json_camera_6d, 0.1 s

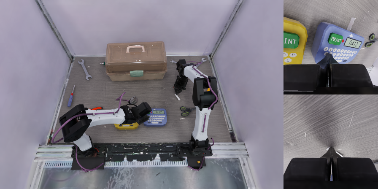R 252 -15 1106, 3 43 90, 91 36 -21, 0. L 31 145 969, 30 -1 95, 81 -53 -26, 0. Camera 972, -1 -50 -87
{"right": {"position": [0.252, -0.015, 1.106], "rotation": [0.419, -0.825, 0.381, 0.908, 0.365, -0.208], "gripper": 0.000}, "left": {"position": [0.031, 0.145, 0.969], "rotation": [-0.510, -0.847, 0.150, 0.806, -0.531, -0.262], "gripper": 0.000}}

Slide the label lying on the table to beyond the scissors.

{"right": {"position": [0.263, -0.018, 1.111], "rotation": [0.409, -0.823, 0.394, 0.911, 0.350, -0.216], "gripper": 0.000}, "left": {"position": [0.011, 0.163, 0.980], "rotation": [-0.489, -0.859, 0.154, 0.832, -0.512, -0.215], "gripper": 0.000}}
